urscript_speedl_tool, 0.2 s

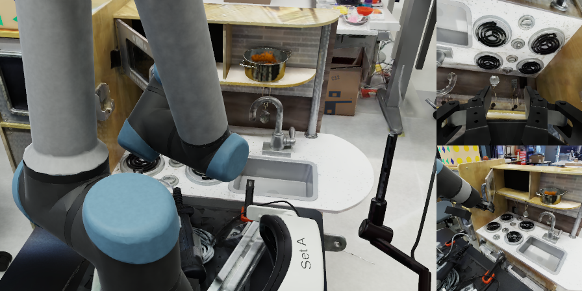R -79 497 860, -4 71 70, -100 1 -6, 42. Camera 786, 0 56 83, 100 0 0

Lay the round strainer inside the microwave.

speedl(in_tool([-0.015, -0.026, 0.047, -0.06, 0.00, -0.04]), a=5)
rq_move(130)
